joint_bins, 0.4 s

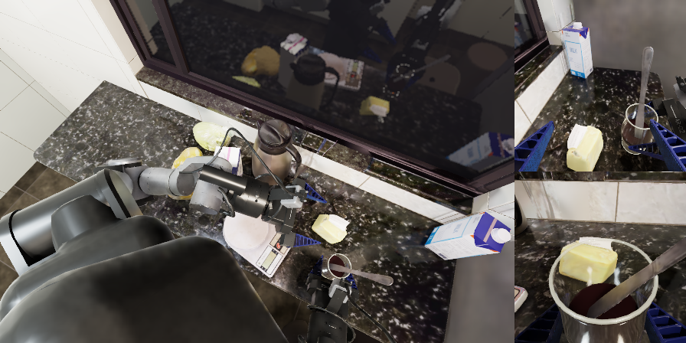R joints 7 -43 30 -120 -10 14 -74, 367 -110 71, 77 53 -34, 57 -82 1, 72. L joints -7 37 -22 -141 37 44 91, 362 1 232, 61 -74 -28, -77 -63 -1, 102. Camera 156 -17 837, 24 33 -91, 81 -59 0

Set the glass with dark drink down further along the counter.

130 128 135 138 129 115 125 77 128 128 128 128 128 128 128 254
